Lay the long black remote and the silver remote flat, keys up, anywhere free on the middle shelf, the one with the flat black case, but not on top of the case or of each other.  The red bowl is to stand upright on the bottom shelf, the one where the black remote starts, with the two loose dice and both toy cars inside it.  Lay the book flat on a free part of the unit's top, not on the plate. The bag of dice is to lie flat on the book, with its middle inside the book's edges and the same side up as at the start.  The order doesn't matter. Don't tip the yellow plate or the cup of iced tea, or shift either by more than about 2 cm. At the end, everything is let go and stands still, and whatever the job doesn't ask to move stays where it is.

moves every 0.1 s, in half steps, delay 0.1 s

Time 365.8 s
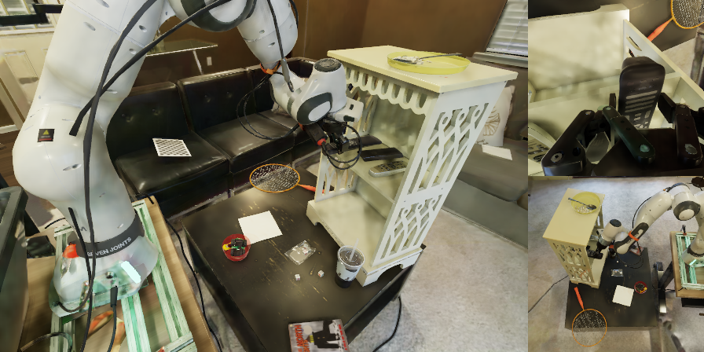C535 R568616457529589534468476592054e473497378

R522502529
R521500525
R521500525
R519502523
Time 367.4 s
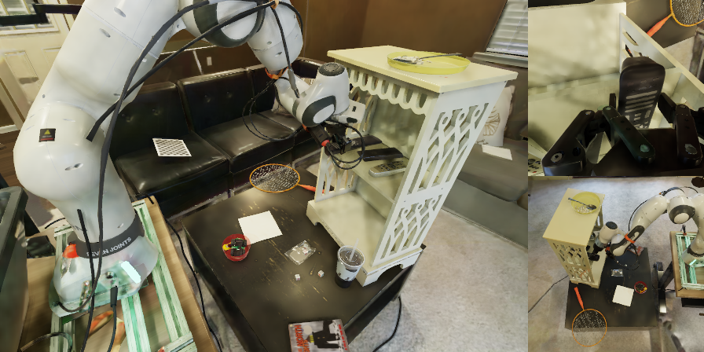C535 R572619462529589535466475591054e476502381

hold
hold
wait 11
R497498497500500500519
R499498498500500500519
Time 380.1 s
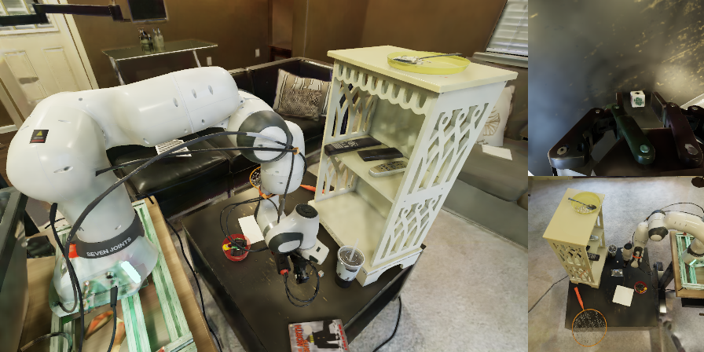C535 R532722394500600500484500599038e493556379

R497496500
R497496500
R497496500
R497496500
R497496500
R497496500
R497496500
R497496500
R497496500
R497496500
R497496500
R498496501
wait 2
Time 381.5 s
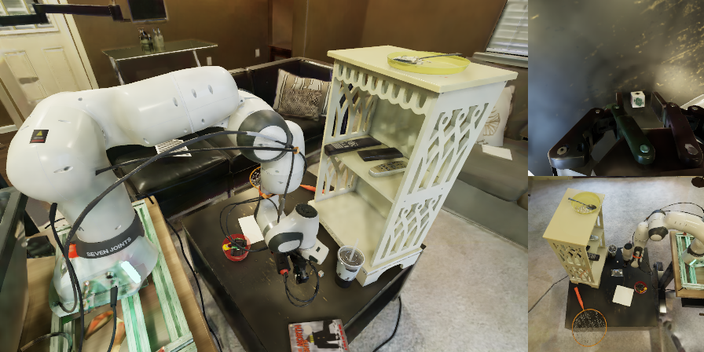C535 R532722394499600500484500599038e493556379

hold
hold
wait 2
R500500500500500500462
R500500500500500500462
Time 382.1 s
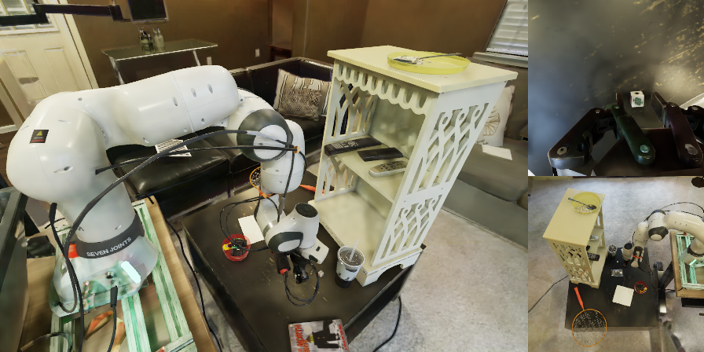C535 R531722394499600500484500599036e493556379

R500500500500500500464
R500498500500500500474
R500498500500500500483
R500498500500500500484
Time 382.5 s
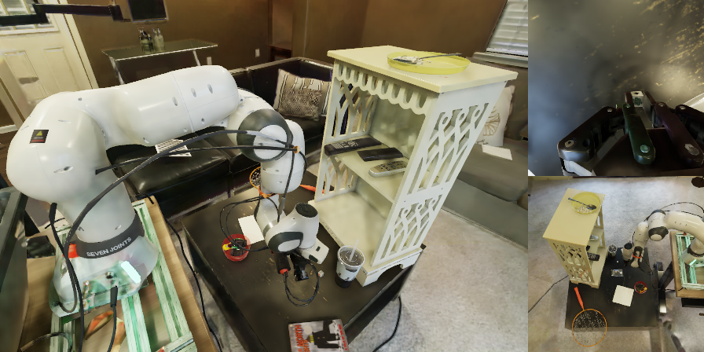C535 R531722394499600500484500599015e493555379

R500480500500500500484
R498464501500502500484
R482450513500508500490
R465440524500516500490
R443440535499526498490
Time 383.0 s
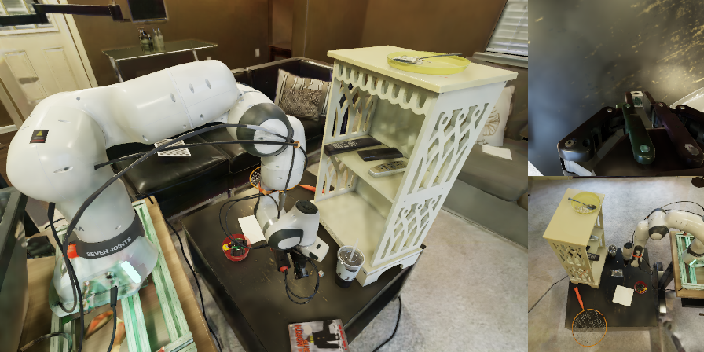C535 R531718395499600500484500599015e493552380

R429440543499534498490
R425444544499536496490
R422450544499538496490
R422454541499540496490
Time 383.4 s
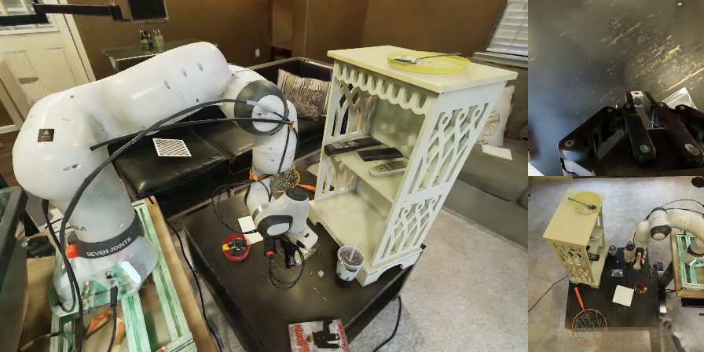C535 R521711402497600500498500600015e489543386

R426456539499540496490
R449466527499532496490
R449468527498532494490
R446470529498534494490
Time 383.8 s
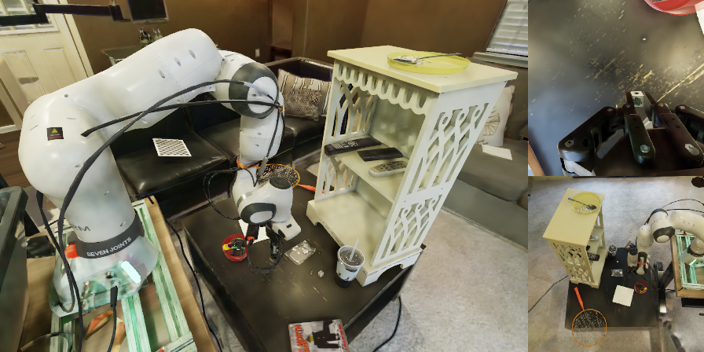C535 R509706408497600500513501599015e484537393

R437470537498538494490
R452476530498530494490
R450478534499530493490
R447478534499534493490
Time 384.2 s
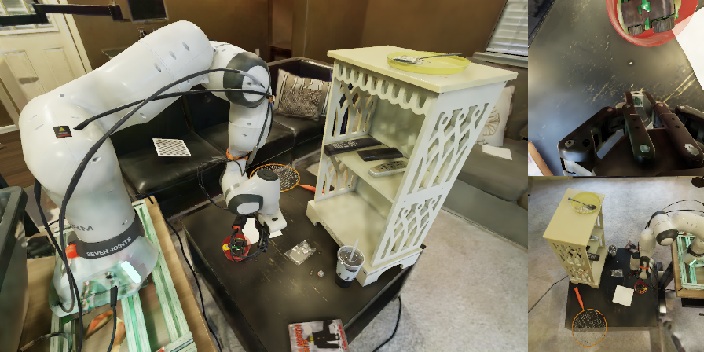C535 R499702414496600499527502596015e479534399

R438478539501540494490
R456484529501530494490
R453486531499532493490
R450490534499534493490
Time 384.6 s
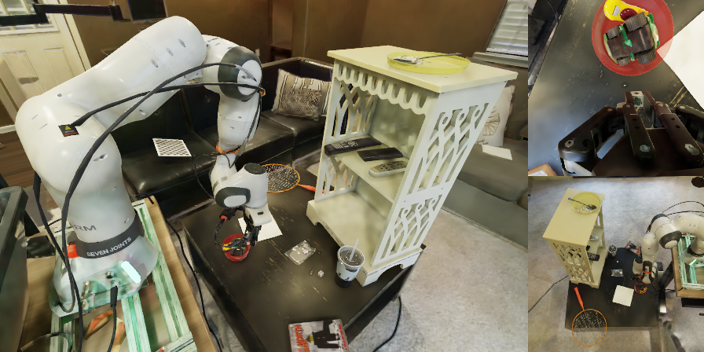C535 R489700419496600499541502591015e474532404

R441492539499538493490
R431498545499540493490
R429502546499542493490
R437506543499540493490
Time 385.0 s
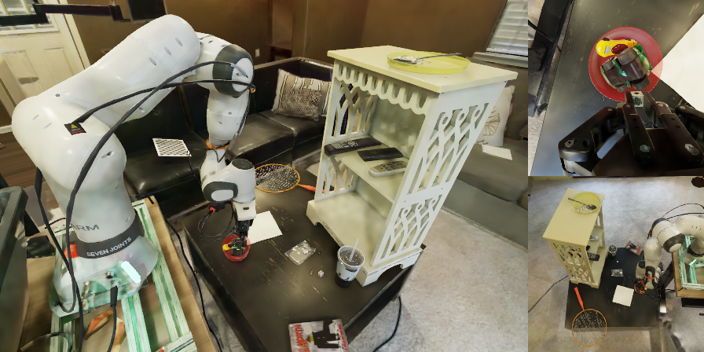C535 R478699425496600499555503584015e469531409

R444518536501538492490
R455528530499534490490
R465534524499530490490e470544530
R486534517499524493490
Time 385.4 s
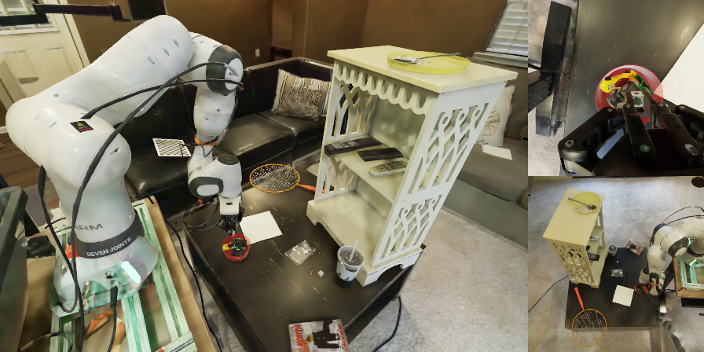C535 R467699431496600500567503574015e462532413

R497540515501518492490
R507542512501516492490
R509544511501514492490
R509542508501514492490
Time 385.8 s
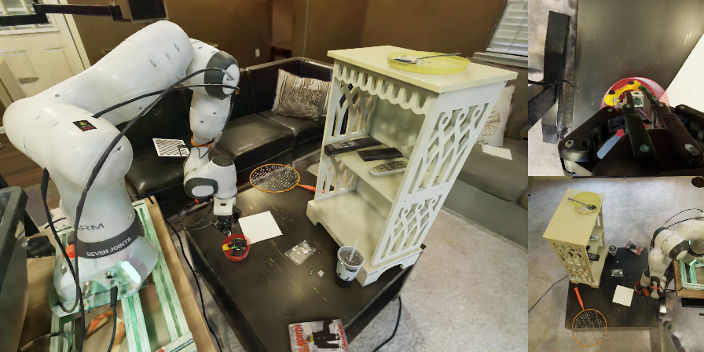C535 R463702433497600500571503570015e460535416

R509536508501512492490
R511534507501510492490
R512534505499508493490
R512536505499508493490
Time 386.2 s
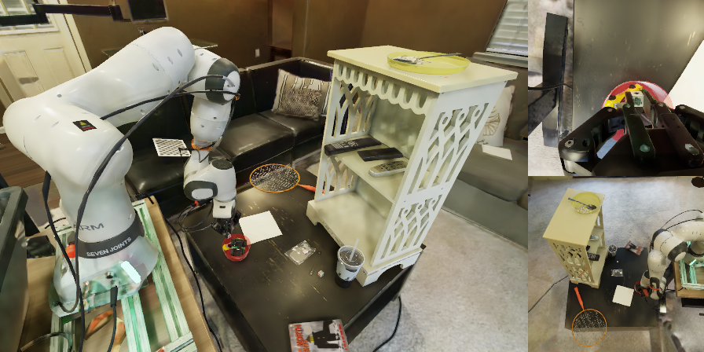C535 R463705433497600500573503569015e460539416

R514536504499508493490
R514532504499508493490
R515526503499508493490
R517522502499506493490
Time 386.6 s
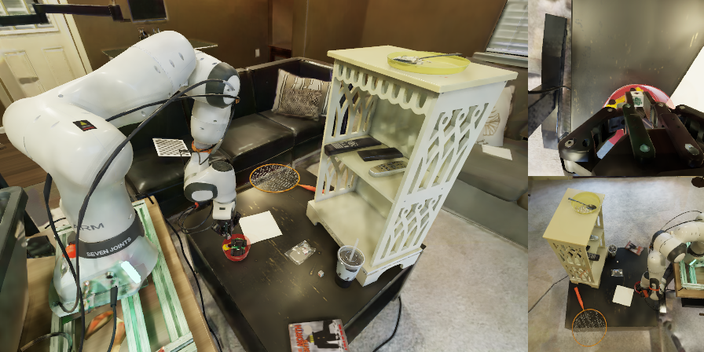C535 R462707434497600500573503568015e460541417

R517518502499506493490
R516516500499506493490
R517516499499506493490
R514516498499506493490
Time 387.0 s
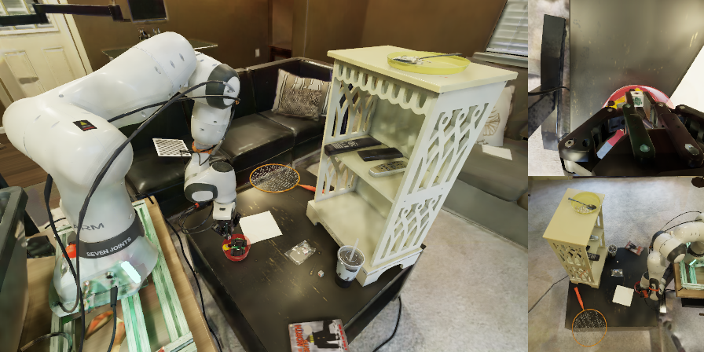C535 R463708434497600500574502568015e460542417

R512512498501504494490
R507508499
R503504500
hold
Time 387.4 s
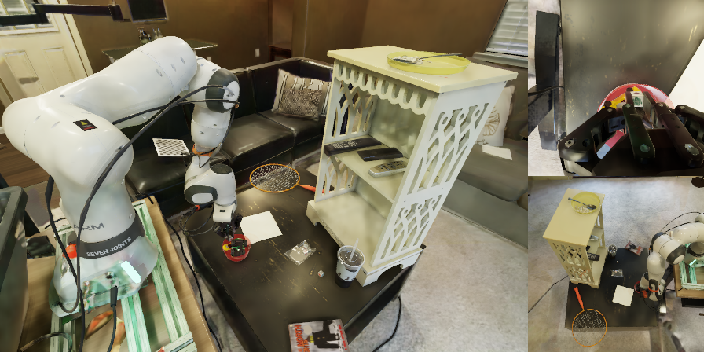C535 R464710434500600500575500566015e459544417

R498496501
R498496501
R498496501
R497496500
R497496500
R497496500
R497496500
R497496500
R499496498
R499496498
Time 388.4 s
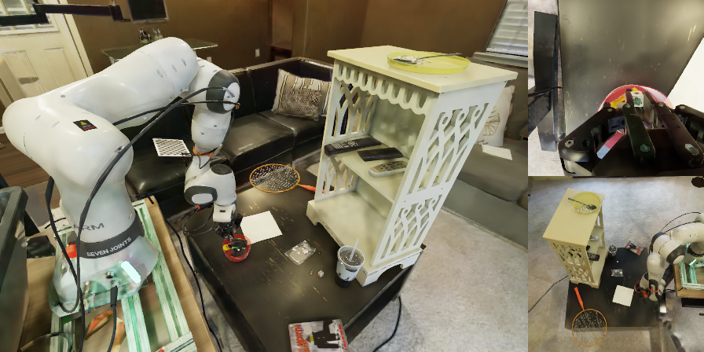C535 R464710434500600500575500566015e460545417

R499496498
R499496498
R499496498
hold
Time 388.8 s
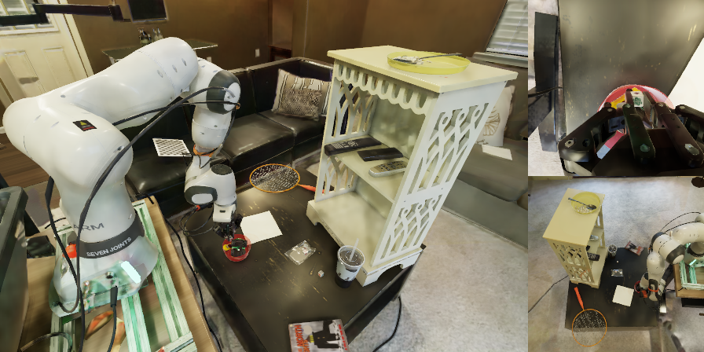C535 R464710434500600500576500565015e460545417

hold
hold
hold
hold
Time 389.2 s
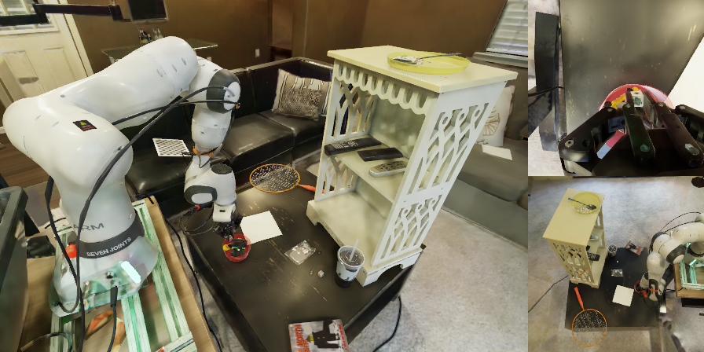C535 R464710434500600500575500566015e460544417

hold
hold
R500502500500498500514
R500500500500498500510
R500500500500500500510
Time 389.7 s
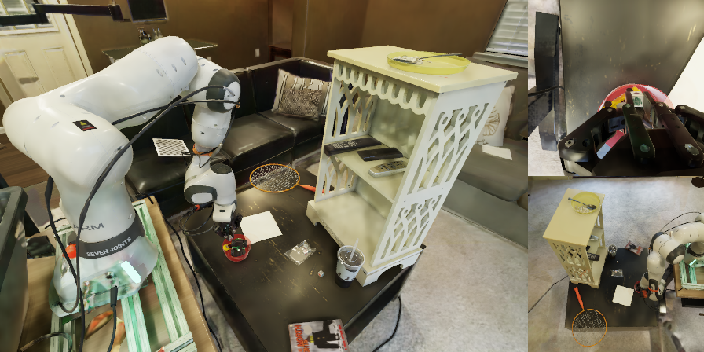C535 R464710434500600500575500566019e460544417

hold
hold
R500498500
R500478500
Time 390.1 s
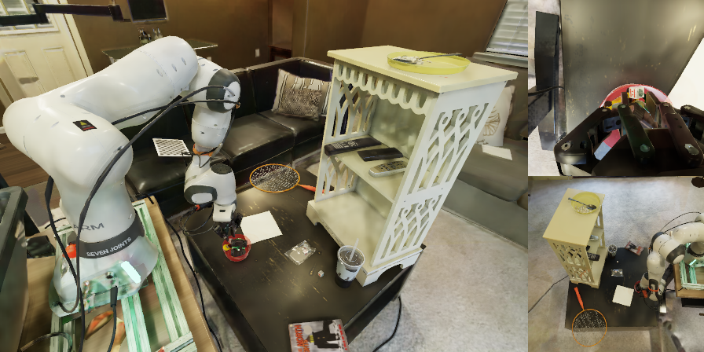C535 R464710434500600500575500566025e460543417

R500456500
R509438498
R516428494
R543424483498506501500
R568424469497508503500
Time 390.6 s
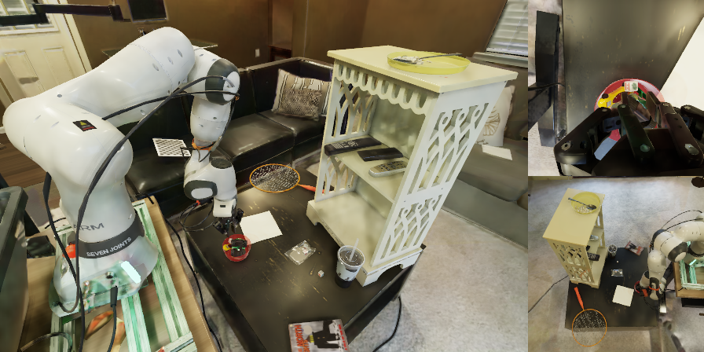C535 R466703434501600501574499567025e460537416

R584434461495510504500
R589444460497512505500
R586454462498512504500e517446470
R559468471498508504500
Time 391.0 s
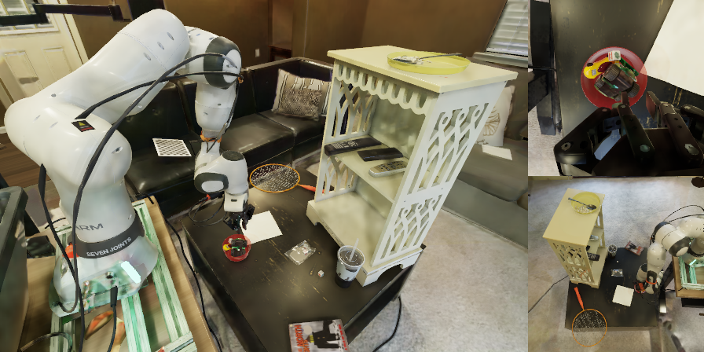C535 R479694430502600499577499564025e462528412

R558474472498508504500
R562478474498506504500
R573478472498508504500
R561482480500506503500
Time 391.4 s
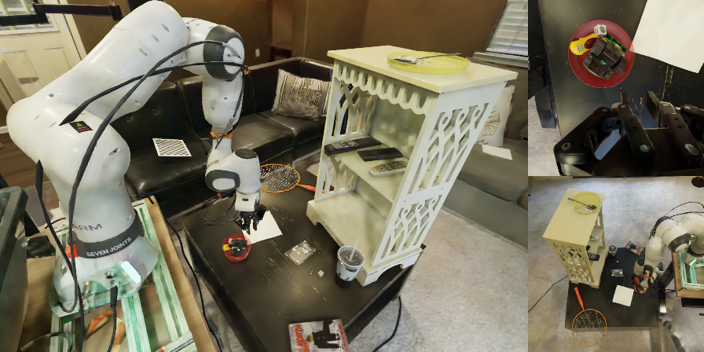C535 R489690424502600498580499560025e465523409

R568486482500506503500
R574488482500506503500
R585490481498506501500
R571494488
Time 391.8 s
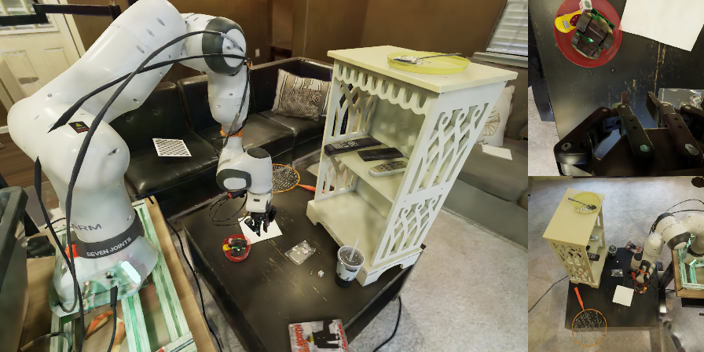C535 R500687419502600497582500557025e466521407

R573496488498506501500
R575500487498506501500
R587502482497508500500
R573504488497506500500
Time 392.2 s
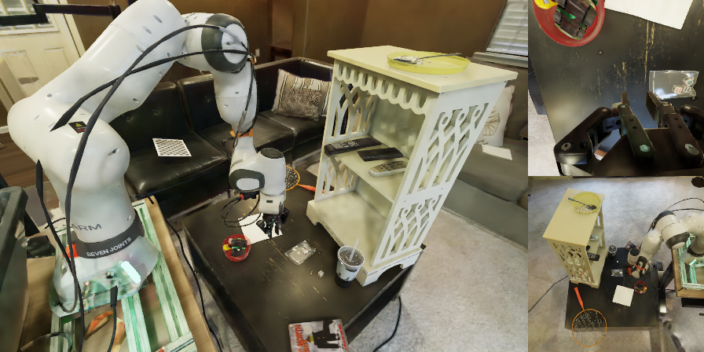C535 R511686415503600496583500555025e468521406

R575510487497508500500
R579518486496508498500
R590524480496510498500
R577526486496508498500
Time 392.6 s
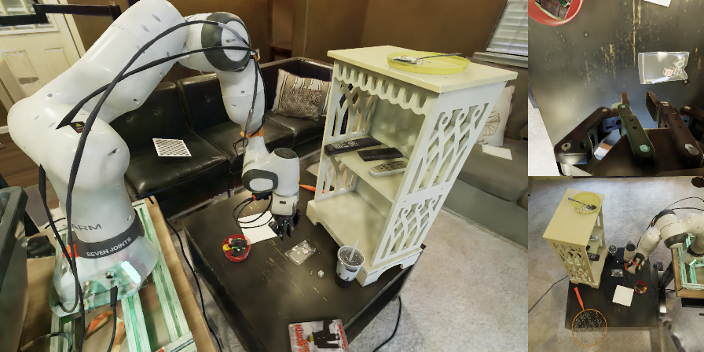C535 R521685411504600495585500553025e469522405

R579534486496508498500
R581540484493508498500
R591546481493508498500
R576542488493508498500
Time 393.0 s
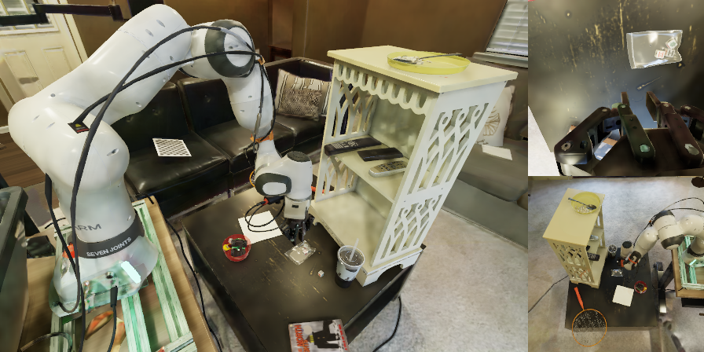C535 R532686406505600492587500550025e471526405

R576552488493508498500
R576560488493508498500
R582568486492506496500
R565558493495504497500
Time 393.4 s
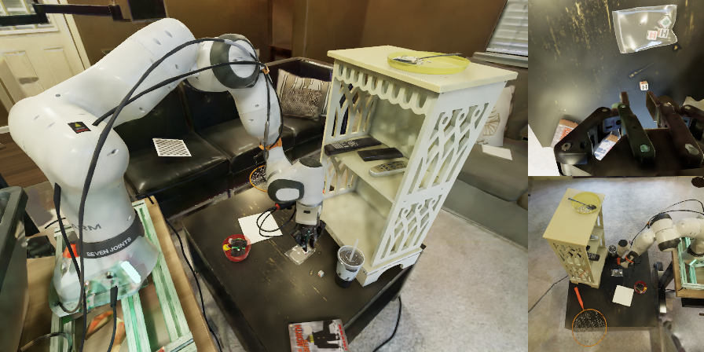C535 R542691402506599489588500547025e474534405

R556564495496504498500
R544564500496504498500
R541562502
R538558502
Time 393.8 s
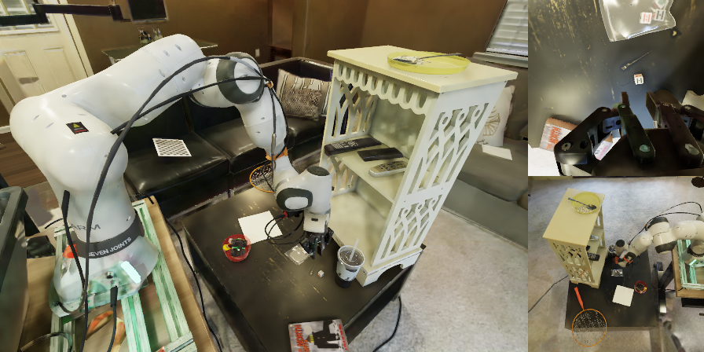C535 R548698399507599486589500545025e476543404

R532550504
R526544507
R522540508497502500500
R519536510
